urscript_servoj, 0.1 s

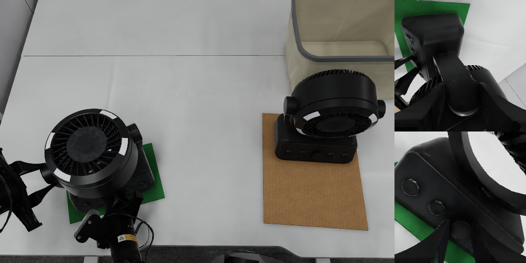R joints 84 145 -97 94 -53 -95, 228 217 44, 82 33 -46, 56 -60 58, 27. L joints 50 64 -32 -52 64 -41, 233 335 182, 60 -36 -71, 78 47 41, 39. Camera 0 3 854, 45 2 -89, 2 -100 -2
servoj([1.4730, 2.5288, -1.6853, 1.6343, -0.9204, -1.6627]) # right
rq_move(187) # right
servoj([0.8651, 1.1220, -0.5531, -0.9044, 1.1194, -0.7084]) # left
rq_move(154) # left

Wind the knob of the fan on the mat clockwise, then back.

servoj([1.4735, 2.5272, -1.6802, 1.6297, -0.9248, -1.8738]) # right
rq_move(205) # right
rq_move(204) # left
